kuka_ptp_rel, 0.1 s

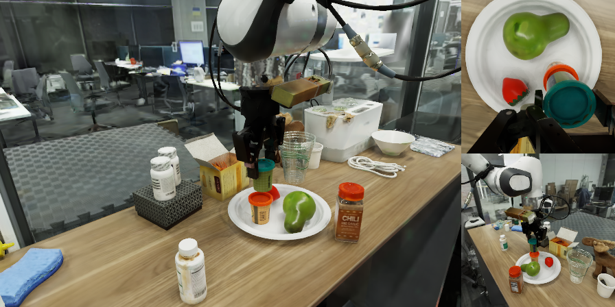R joints 29 26 -33 -110 16 130 -14, 617 -10 122, -3 -1 -100, -3 100 -1, 51. Camera 289 432 376, 63 -68 -37, -74 -67 -4

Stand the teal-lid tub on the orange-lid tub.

PTP_REL {A1 -0.01, A2 0.02, A3 0.10, A4 -0.45, A5 0.16, A6 0.66, A7 -0.10}
GRIP(10.8)
